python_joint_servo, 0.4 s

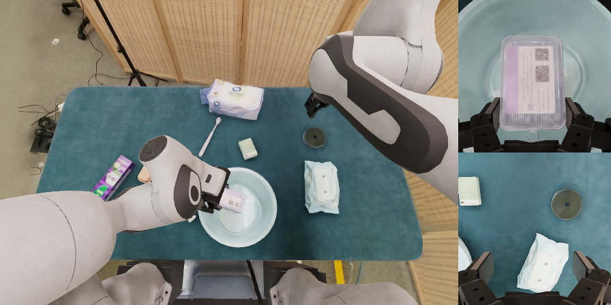R joints 19 -11 -21 -129 -5 118 -64, 486 -274 312, 0 0 -100, 34 -94 0, 78. L joints -48 -12 13 -164 -49 152 72, 276 6 126, -12 -40 -91, -95 31 -1, 58. Camera 139 -24 858, 37 1 -93, 3 -100 0
right.servo_j([0.334, -0.200, -0.366, -2.248, -0.083, 2.055, -1.121])
right.gripper.move(0.078)
left.servo_j([-0.835, -0.210, 0.232, -2.865, -0.853, 2.646, 1.262])
left.gripper.move(0.058)

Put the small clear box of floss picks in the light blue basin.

left.servo_j([-0.917, 0.169, 0.158, -2.646, -1.329, 2.713, 1.603])
left.gripper.move(0.018)
